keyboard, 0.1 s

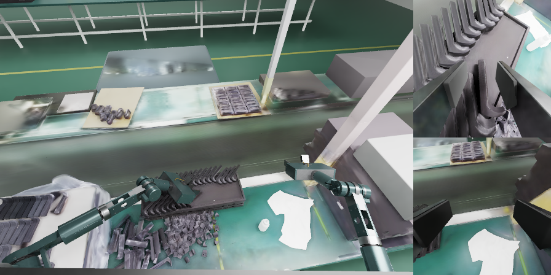R 406 734 494, -1 65 76, 100 1 1, 80. L -50 837 418, 58 76 29, 61 -17 -77, 36. Base. Camera 1003, 1 75 66, 100 -1 0

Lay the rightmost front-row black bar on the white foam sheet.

L> d1 f1 w1 x1
